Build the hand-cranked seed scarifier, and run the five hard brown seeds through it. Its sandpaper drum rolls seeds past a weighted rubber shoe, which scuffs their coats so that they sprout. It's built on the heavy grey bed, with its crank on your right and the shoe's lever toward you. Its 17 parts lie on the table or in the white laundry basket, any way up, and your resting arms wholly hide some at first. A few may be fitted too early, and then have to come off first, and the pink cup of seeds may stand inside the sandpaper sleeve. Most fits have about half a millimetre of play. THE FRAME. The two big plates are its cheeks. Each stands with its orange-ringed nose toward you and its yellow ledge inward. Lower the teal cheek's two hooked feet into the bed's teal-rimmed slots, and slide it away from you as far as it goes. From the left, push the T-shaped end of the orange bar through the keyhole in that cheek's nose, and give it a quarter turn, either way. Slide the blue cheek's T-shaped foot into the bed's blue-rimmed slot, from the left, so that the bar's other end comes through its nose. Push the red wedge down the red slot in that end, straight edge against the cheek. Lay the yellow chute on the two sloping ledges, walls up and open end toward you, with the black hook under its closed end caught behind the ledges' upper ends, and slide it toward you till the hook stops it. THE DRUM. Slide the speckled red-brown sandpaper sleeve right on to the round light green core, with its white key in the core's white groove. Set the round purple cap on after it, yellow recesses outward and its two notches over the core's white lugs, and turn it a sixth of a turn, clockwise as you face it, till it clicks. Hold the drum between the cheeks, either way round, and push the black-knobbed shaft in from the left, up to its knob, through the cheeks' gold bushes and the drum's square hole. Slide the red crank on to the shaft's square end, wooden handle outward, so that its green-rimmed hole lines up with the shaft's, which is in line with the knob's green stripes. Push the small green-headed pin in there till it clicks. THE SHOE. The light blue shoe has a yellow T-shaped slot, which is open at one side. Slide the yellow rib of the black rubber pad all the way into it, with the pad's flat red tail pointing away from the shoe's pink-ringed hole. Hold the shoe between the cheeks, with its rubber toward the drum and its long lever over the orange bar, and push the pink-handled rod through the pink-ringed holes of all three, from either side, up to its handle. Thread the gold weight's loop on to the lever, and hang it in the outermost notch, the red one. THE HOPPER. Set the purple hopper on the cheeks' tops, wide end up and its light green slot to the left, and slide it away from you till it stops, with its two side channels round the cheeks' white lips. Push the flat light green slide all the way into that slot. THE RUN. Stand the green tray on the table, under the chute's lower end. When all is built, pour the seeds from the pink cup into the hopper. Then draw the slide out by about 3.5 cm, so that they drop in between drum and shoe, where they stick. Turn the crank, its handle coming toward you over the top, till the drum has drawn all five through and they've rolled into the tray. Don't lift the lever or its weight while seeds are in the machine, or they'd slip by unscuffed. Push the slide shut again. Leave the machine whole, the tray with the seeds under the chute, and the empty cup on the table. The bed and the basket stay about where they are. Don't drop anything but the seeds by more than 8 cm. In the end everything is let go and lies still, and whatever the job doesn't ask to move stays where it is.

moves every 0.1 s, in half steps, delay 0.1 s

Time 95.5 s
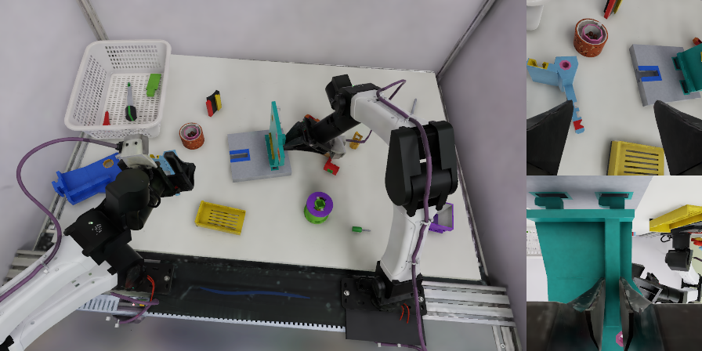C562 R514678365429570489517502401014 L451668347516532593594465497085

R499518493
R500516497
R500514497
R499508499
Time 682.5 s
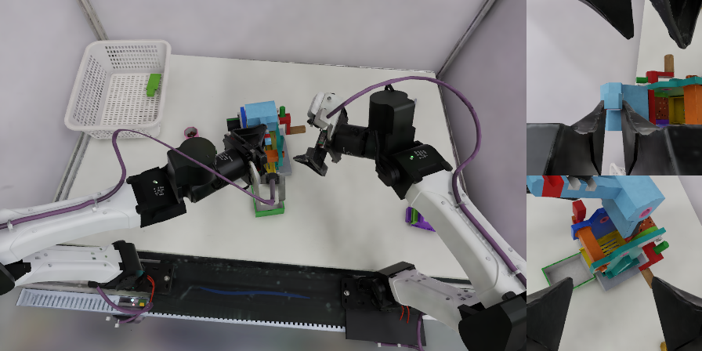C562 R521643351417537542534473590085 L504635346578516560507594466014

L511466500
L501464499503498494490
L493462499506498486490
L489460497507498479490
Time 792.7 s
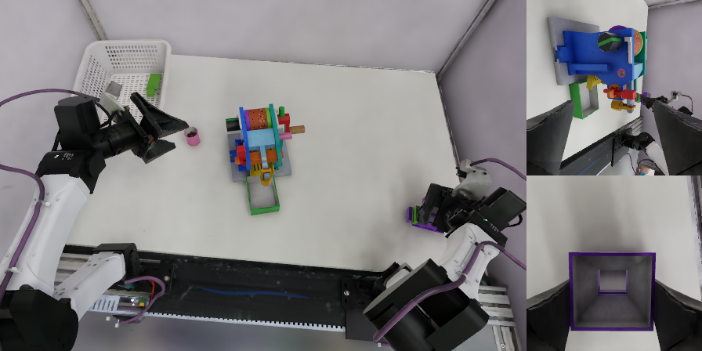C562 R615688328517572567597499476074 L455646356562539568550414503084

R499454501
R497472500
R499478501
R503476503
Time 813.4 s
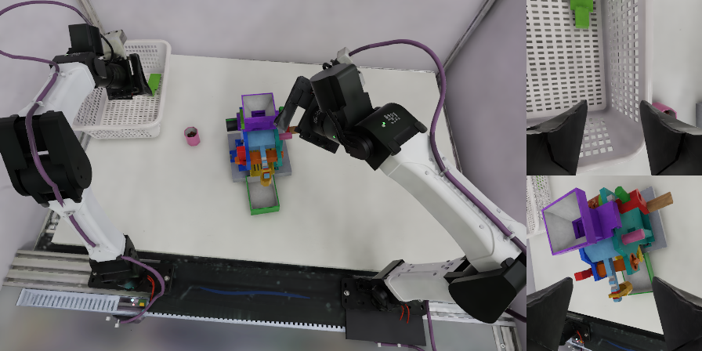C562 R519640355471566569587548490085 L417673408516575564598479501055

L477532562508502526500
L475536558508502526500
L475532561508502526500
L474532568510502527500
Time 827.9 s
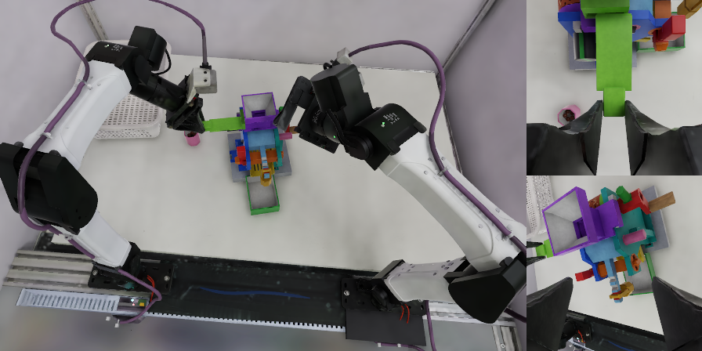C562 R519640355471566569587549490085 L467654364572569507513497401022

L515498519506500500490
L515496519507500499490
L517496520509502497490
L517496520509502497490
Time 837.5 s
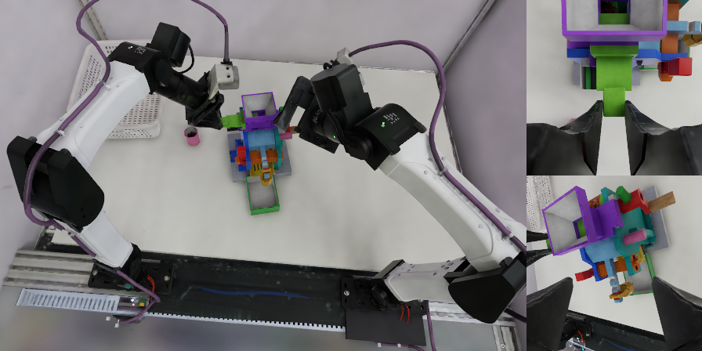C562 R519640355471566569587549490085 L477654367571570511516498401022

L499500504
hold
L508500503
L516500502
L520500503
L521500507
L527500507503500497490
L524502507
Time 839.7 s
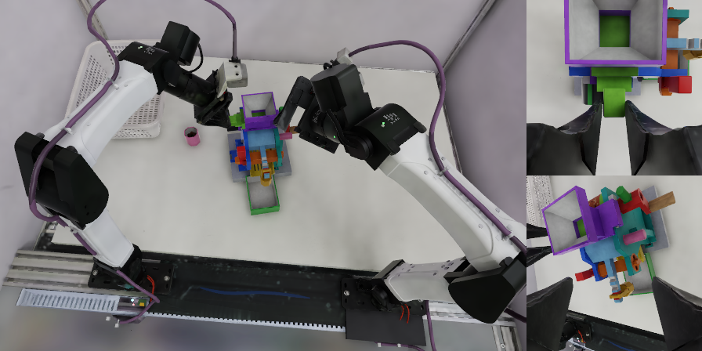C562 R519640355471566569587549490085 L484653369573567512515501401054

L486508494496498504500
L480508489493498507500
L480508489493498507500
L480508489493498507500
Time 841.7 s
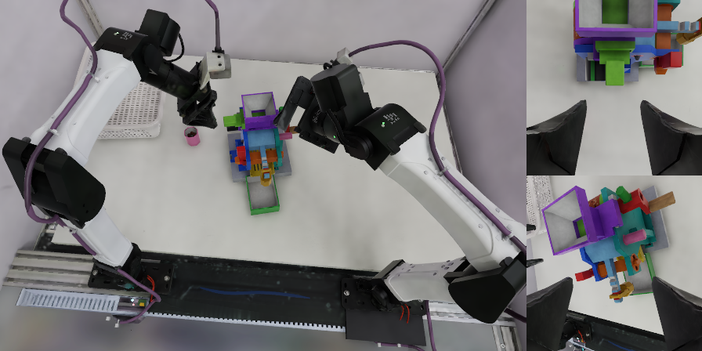C562 R519640355471566569587549490085 L475647367573568510516498401057

hold
L499504501
L499504501
L499504501
L499504501
L499504501
L499504501
L499504501
L499504501
R500504492508498503500 L496512504501490501500
R502508484514494506500 L491520506504482501500
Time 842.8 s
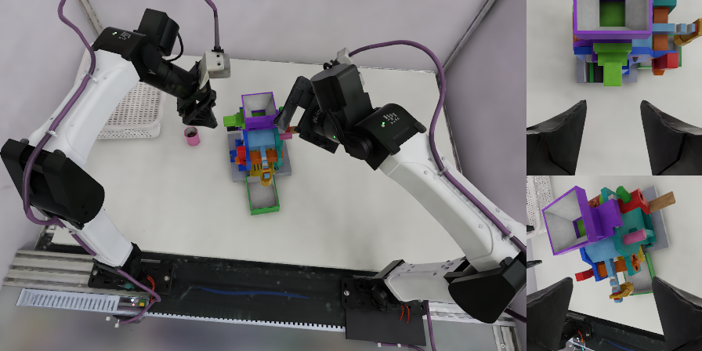C562 R519640355471566569587549490085 L475647367573568510515498401057

R507516473527492510500 L484538507510468499500
R510510470541490516500 L480546511514456497500
R509506472548490517500 L479548521517446494500
R507500479552490519500 L481544535523442492500
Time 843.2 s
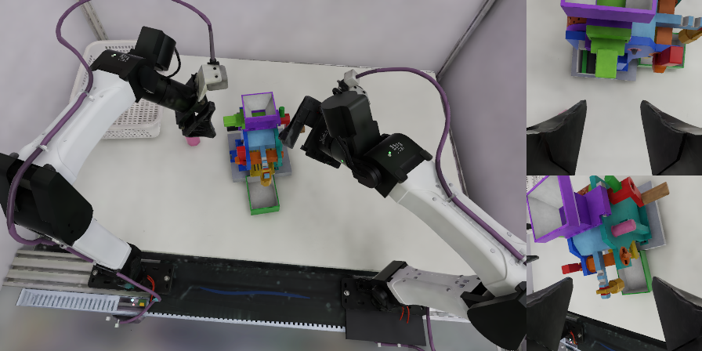C562 R523648348466557574585553498085 L472654363571567521529499404057

R504494490549492519500 L483546539524440490505
R503498494544494516500 L483548542524438490505
R499494499537496512500 L481542544526438489506
R496490499532496510500 L481538544527438488500
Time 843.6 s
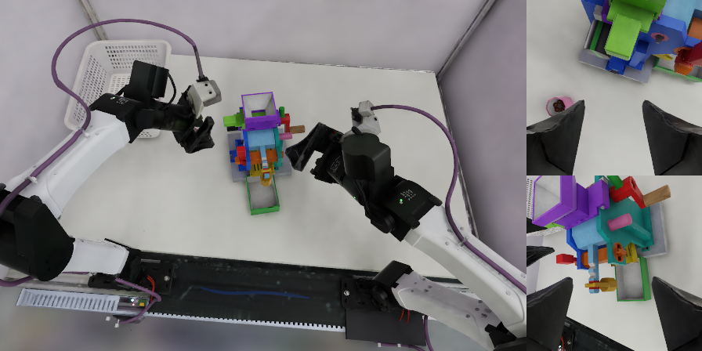C562 R525651345460540582580559510085 L469664364565563542552504415061

R494486503524496507500 L478536544527436485500
R494486506516498504500 L476534544527434485500
R494486506510498502500 L476530544528434483500
R493492504508498500500 L473528544528434483500
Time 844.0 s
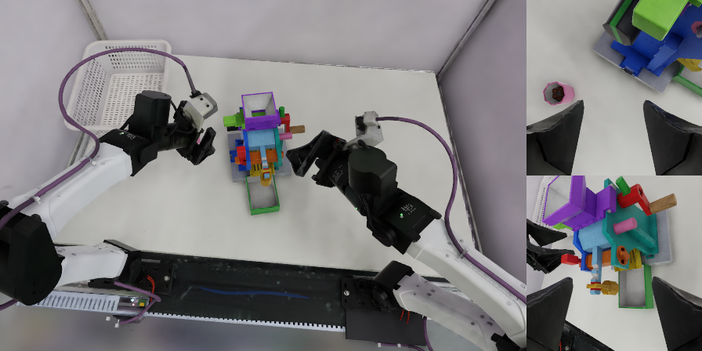C562 R525650345458533585578561515085 L466673365553558562572508431063

R494496503507498499500 L470528541530432482500
R494496503506498497500 L469526539531432483500
R496500501 L467522535531432483500
L464522535531430480500
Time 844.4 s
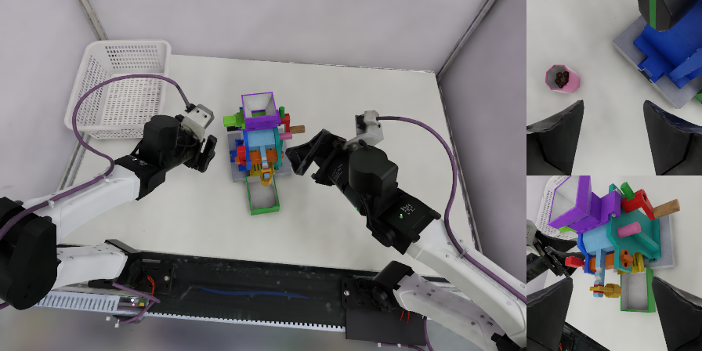C562 R525649346458530585578560517085 L464681367538550577587510451063

R499504501 L460526534528430480500
R500506500 L456528529528428480500
R500506500 L456524526531430480500
R500506500 L456522521533430479500
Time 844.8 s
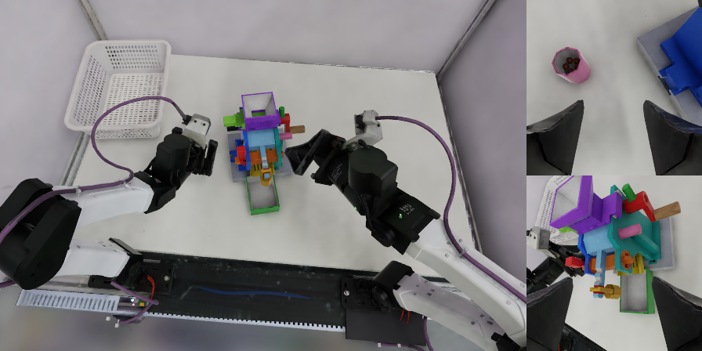C562 R525649346458530585578560518085 L461690370518544588596510476063

L453518515533432479500
L452512508534432478500
L452502517533442479500
L455496522528454483500
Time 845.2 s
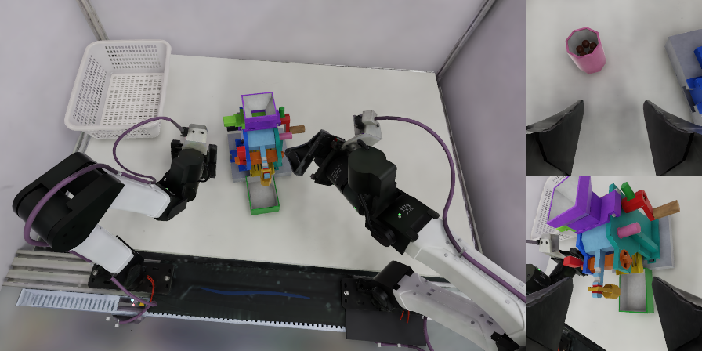C562 R525649346458531585579559518085 L458697371498536593600508500063

L457490525524464485500
L462488524521470487500
L469486522517476489500
L476488521514482492500
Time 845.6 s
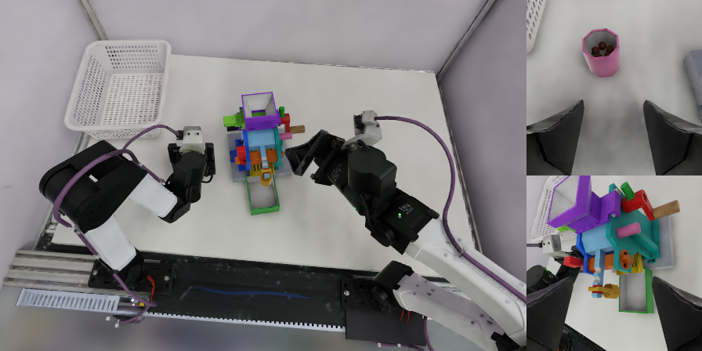C562 R525649346458531585579559518085 L454699375490531594599504509063

L481486524513484493500
L486486525513486493500
L488488525511488494500
L490486518511490494500
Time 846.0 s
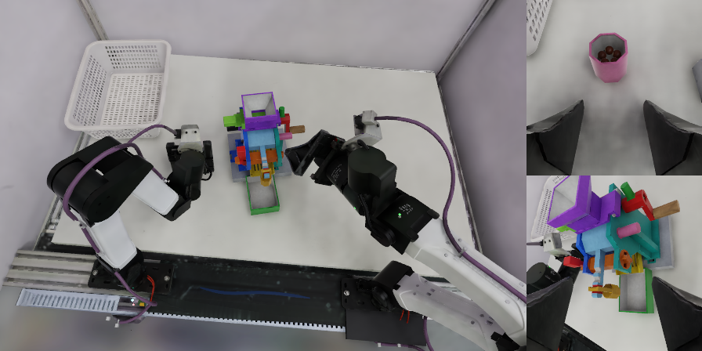C562 R525649346458531585579559518085 L453699377487530595599503512063

L490486513511490494500
L493484510511492494500
L494486508510492496500
L493486507507492496500
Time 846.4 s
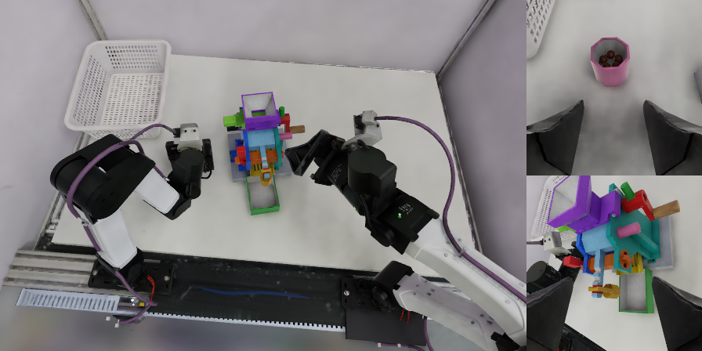C562 R525649346458531585579559518085 L453699378487529595599502513063

L493488507507492496500
L493488507507492496500
L491490506506492497500
L491494503504494499500
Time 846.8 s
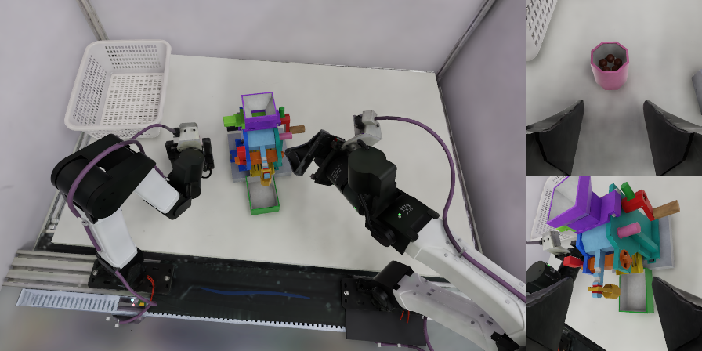C562 R525649346458531585579559518085 L453698379486527595599501514063

L494496500
hold
hold
L500504497
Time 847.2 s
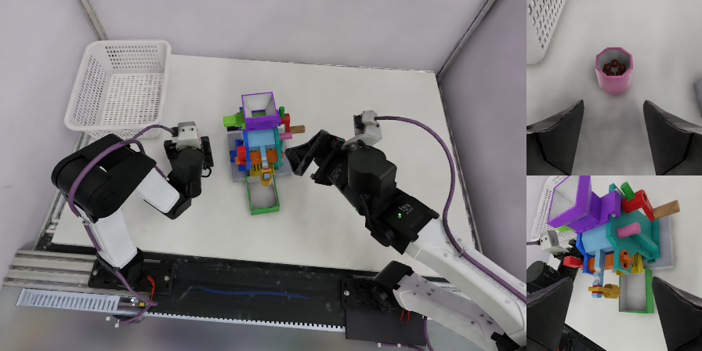C562 R525649346458531585579559518085 L452697379484526595599500516063

L501504499
L501504499
L501504499
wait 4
L497504511
L496508524
L494510537
L500508545
L502504545504504499500
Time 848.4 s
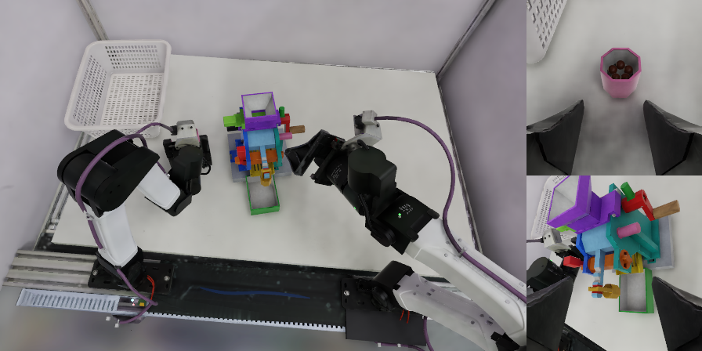C562 R525649346458531585579559518085 L450700383482527594598501519063

L505502545506506500500
L504500541504506501500
L504496538504506501500
L504496533504506501500
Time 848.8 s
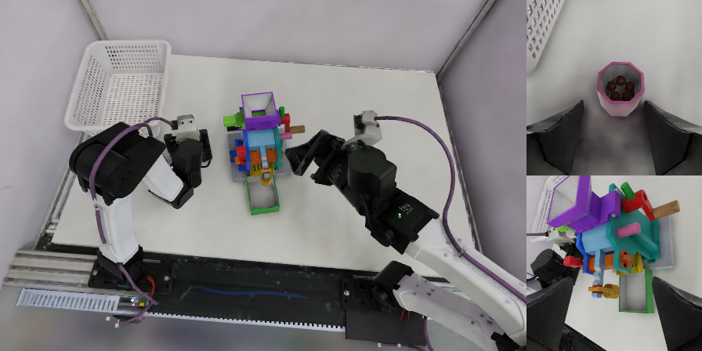C562 R525649346458531585579559518085 L449701388481527595598500520063

L504502524503506503500
L506502517503506503500
L506502509500506503500
L504502504499506504500
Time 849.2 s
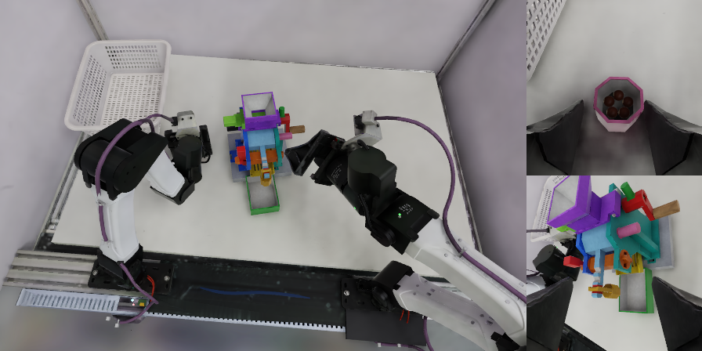C562 R525649346458531585579559518085 L449701391481525595598499520063

L504502504497506503500
L504502504497506503500
L504502504497506503500
L504502501499504504500
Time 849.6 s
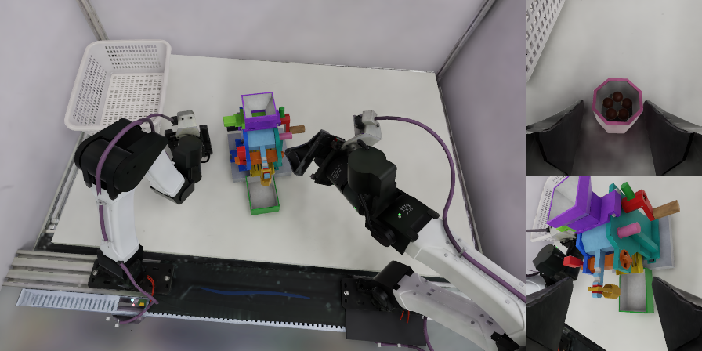C562 R525649346458531585579559518085 L449701392483525595598499518063

hold
L501502499497502503460
L501502499499502501460
L501500499500502500460
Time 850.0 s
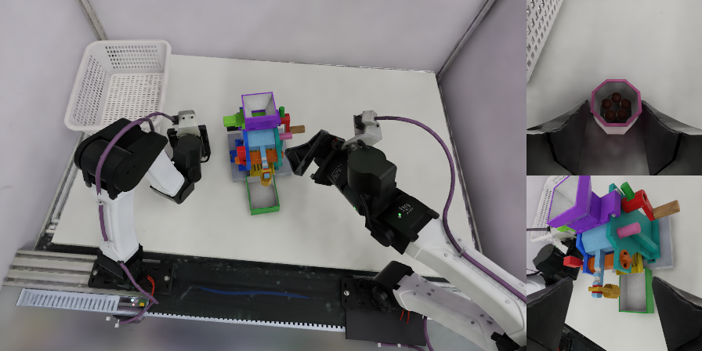C562 R525649346458531585579559518085 L450702392483525595599500517039

L500502497500500500461
L500502497500500500461
L500502497500500500460
L500488497
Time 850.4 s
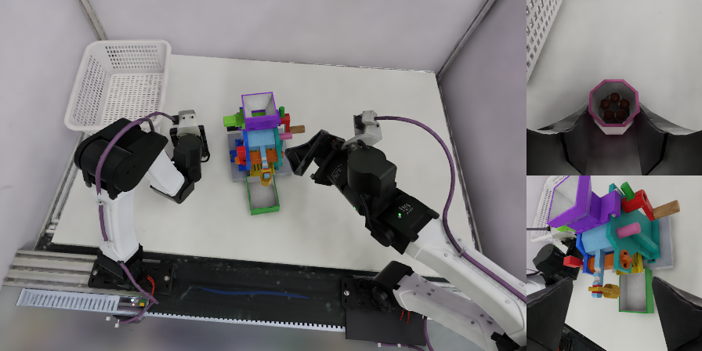C562 R525649346458531585579559518085 L450702392483525595599500517040

L500474497
L500454497
L499434499
L500428500
L500434503
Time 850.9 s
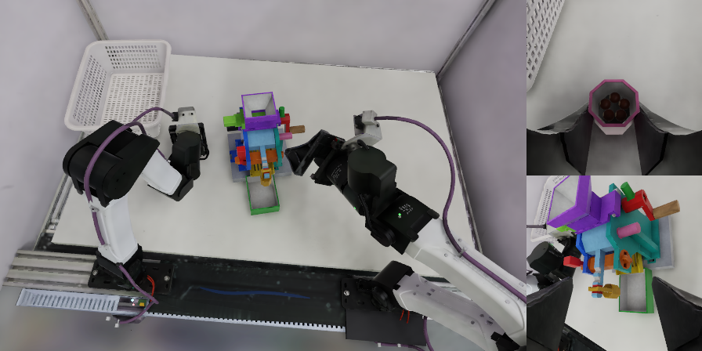C562 R525649346458531585579559518085 L450696391485526595599500516040

L500460503
L500476503
L501480504
L503476506
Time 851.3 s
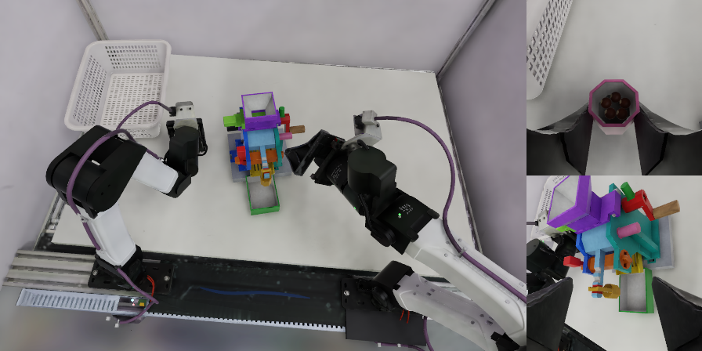C562 R525649346458531585579559518085 L449694391484528595599502516040

L503472509507498496490
L503470509509498497490
L503470509509498497490
L501476507507498496490
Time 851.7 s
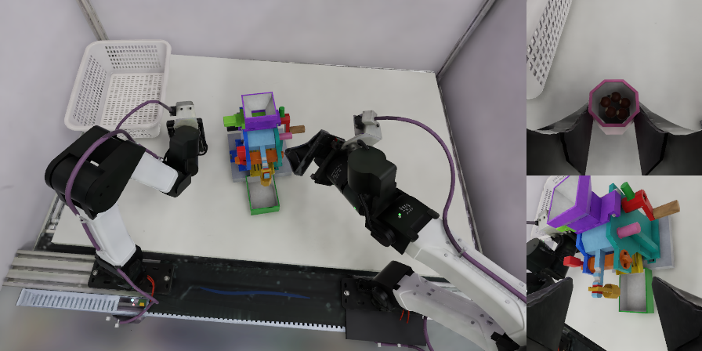C562 R525649346458531585579559518085 L450692391484527595599501516040

L500486503
L499496501
hold
hold
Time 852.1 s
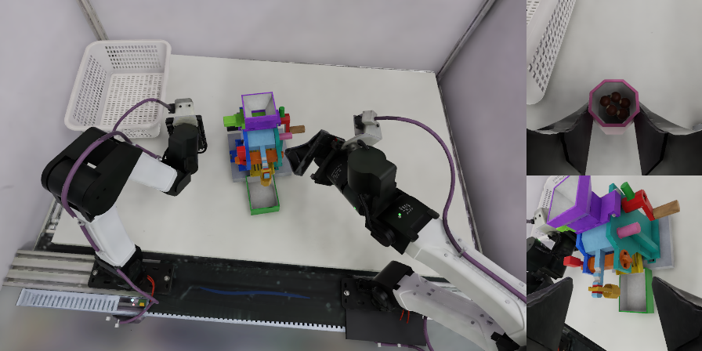C562 R525649346458531585579559518085 L450691392484526595599500516040

L511472503500500497490
L524446507500500494490
L532402507500498489490
L535376502500498486490
L526376483494496486490
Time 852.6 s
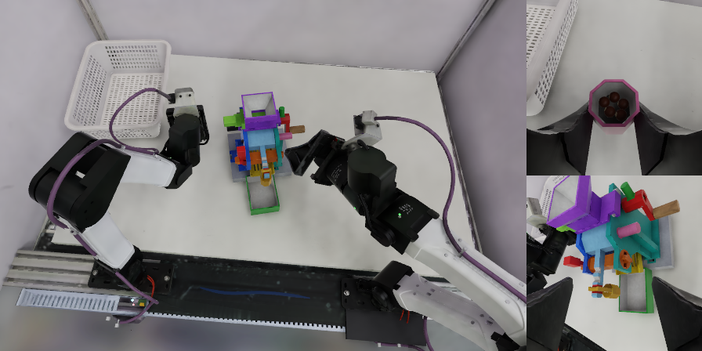C562 R525649346458531585579559518085 L455675395486521597599494516040

L516388468487496487490
L508406451482496490490
L503414441477496491490
L503418429477498491490
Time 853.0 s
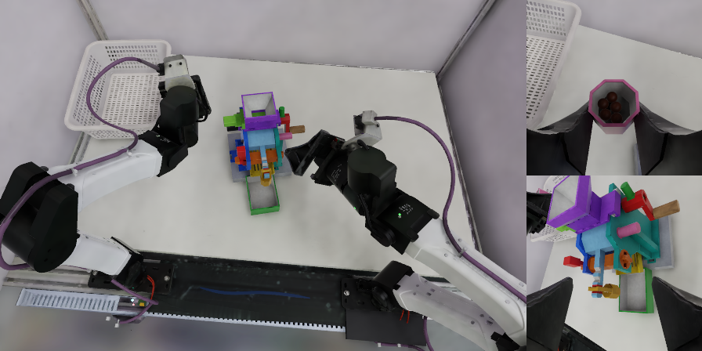C562 R525649346458531585579559518085 L458649391487519597597484516040

L505420425476500493490
L522430422473506493490
L540438424470510493490
L561470440466514494490
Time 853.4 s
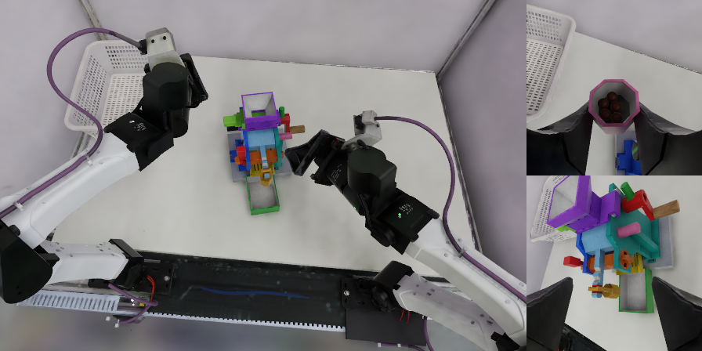C562 R525649346458531585579559518085 L463627381493522597596475513040

L570502454465516498490
L575526468465516501490
L555548482467510507490
L562548484470512504490
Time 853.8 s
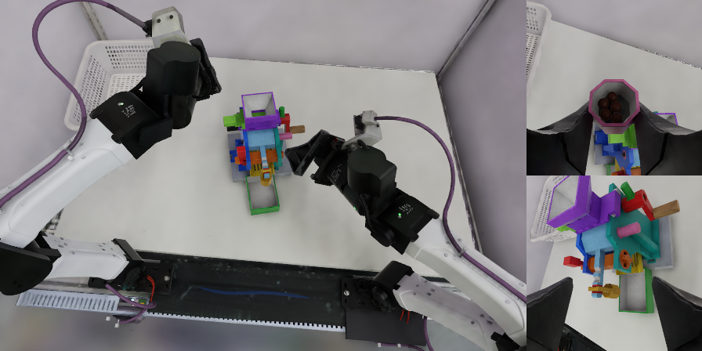C562 R525649346458531585579559518085 L474620375502531595596472507040

L571540484473514501490
L591530484475518500490
L579530487477516500490
L577538484476514501490
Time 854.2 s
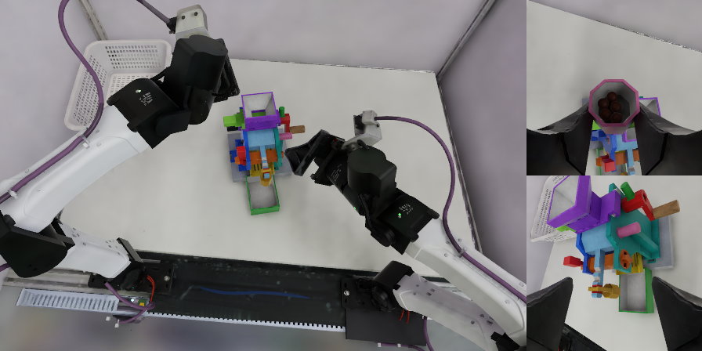C562 R525649346458531585579559518085 L485620373509538592596471502040

L577542481476514501490
L589540480476514501490
L591544475476516501490
L581550474477514503490
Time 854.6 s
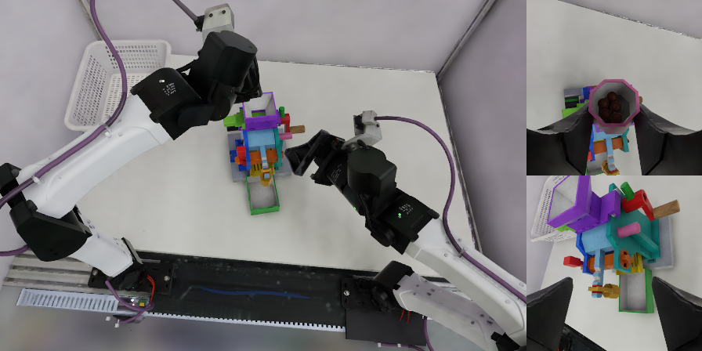C562 R525649346458531585579559518085 L495621371515543589595470498040

L564550477477510503490
L543542483482506504490
L530546488486504503490
L518552490487504504490
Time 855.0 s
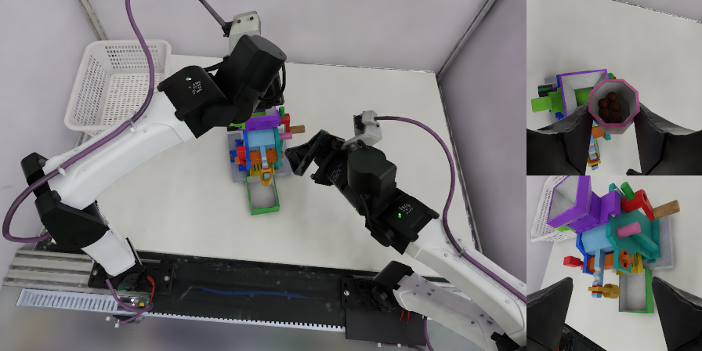C562 R525649346458531585579559518085 L506623368520548585595469495040

L517556492487504504490
L516560493489504506490
L514562494490502504490
L513560496490502504490
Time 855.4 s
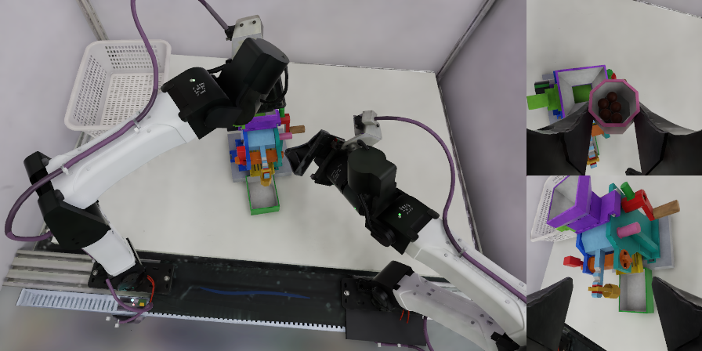C562 R525649346458531585579559518085 L506626368520550584595470495040

L511556497491502503490
L511548497493502501490
L509542497
L507534496
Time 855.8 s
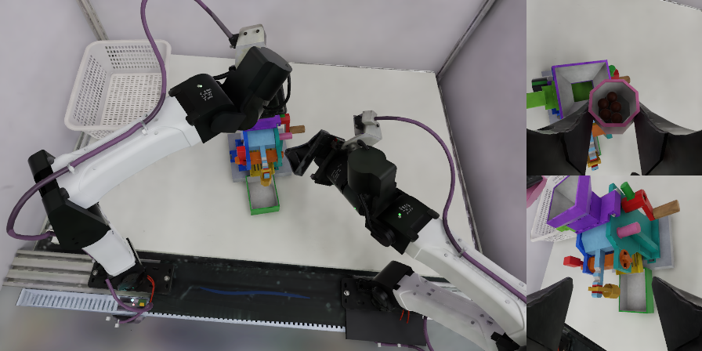C562 R525649346458531585579559518085 L507630368520551583596471495040

L507528496
L506526497
L504528496
L504524496
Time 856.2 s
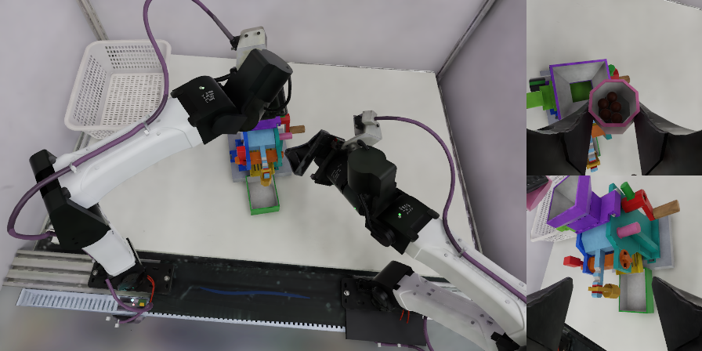C562 R525649346458531585579559518085 L507632368520552583595471495040

L503516497
L501506499
L500504500
hold
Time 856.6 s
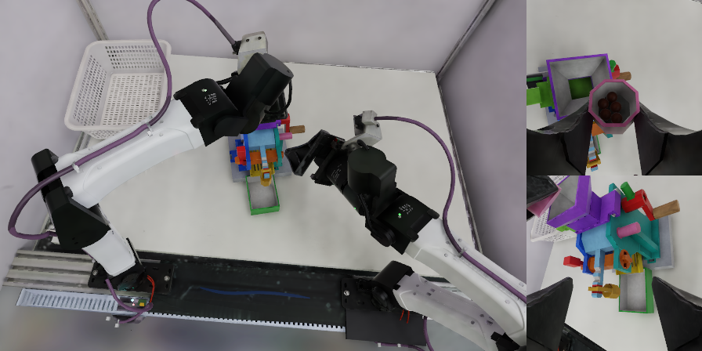C562 R525649346458531585579559518085 L507634367521553582595470495040

hold
hold
L500500500494500494490
L499500501486498489490
L500500500475498480490
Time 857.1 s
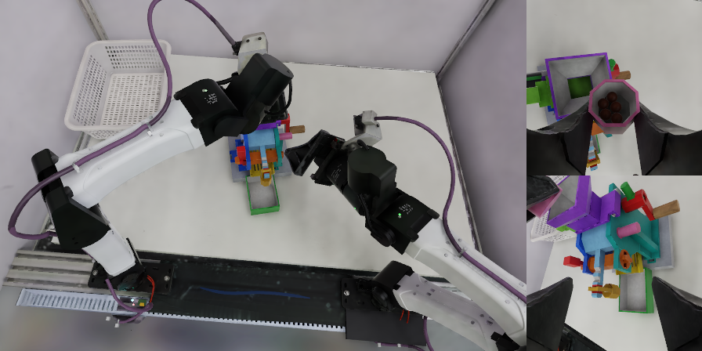C562 R525649346458531585579559518085 L508634366522554581595468495040

L499498499465498473490
L500494500461498469490
L504500496456500467490
L507508490454502467490
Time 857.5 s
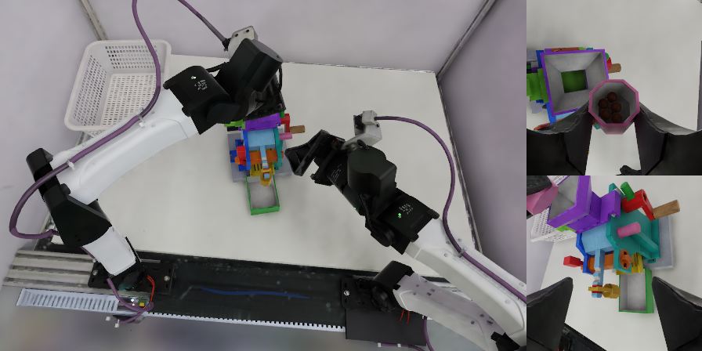C562 R525649346458531585579559518085 L507632367530562573589454502040

L509512489451504467490
L509508489451504467490
L510504490452504466490
L511504489452506466490
